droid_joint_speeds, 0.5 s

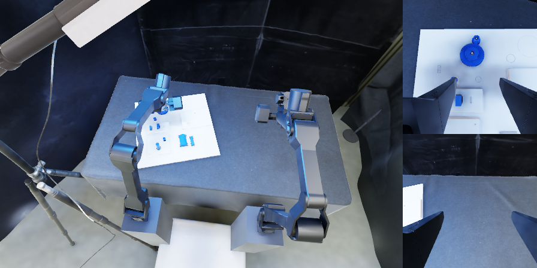R joints 1 71 74 -44 -1 1, 357 -246 285, 77 2 -64, 1 -100 -2, 86. L joints -6 106 84 -39 -11 -19, 454 231 121, 48 14 -87, 26 -96 -1, 55. Camera -168 7 952, 51 3 -86, 8 -100 2

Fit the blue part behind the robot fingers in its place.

[0.00, 0.00, 0.00, 0.00, 0.00, 0.00, 0.00, -0.43, -0.68, -0.47, -0.43, -0.12, -0.43, 0.36]
